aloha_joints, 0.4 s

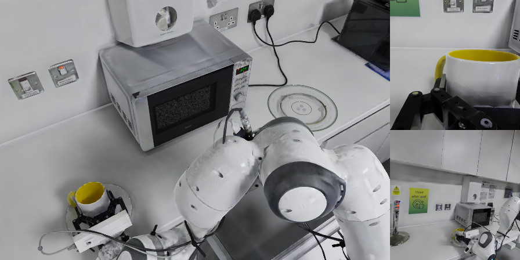R joints 27 35 31 -117 -129 99 -35, 555 469 68, 100 2 -4, 2 -100 1, 81. Camera -6 468 869, 58 -35 -73, -52 -86 0
[0.477, 0.616, 0.536, -2.038, -2.253, 1.722, -0.610, 0.93]

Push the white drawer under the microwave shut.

[0.488, 0.558, 0.566, -2.094, -2.193, 1.718, -0.619, 1.00]
